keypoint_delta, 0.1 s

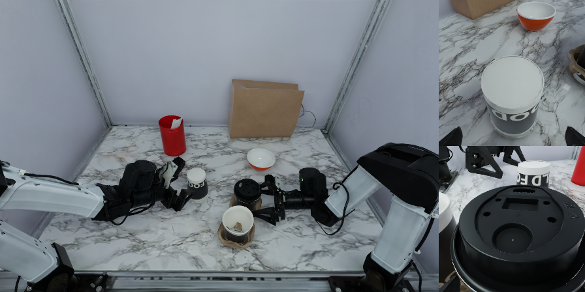R 127 581 412, -96 24 13, 15 4 99, 93. L -112 550 449, 63 48 61, 70 0 -71, 92. Camera 646, 1 64 77, 100 -1 0

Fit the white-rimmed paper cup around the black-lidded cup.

R486495506496496502501490511 L499501500504500494499500502
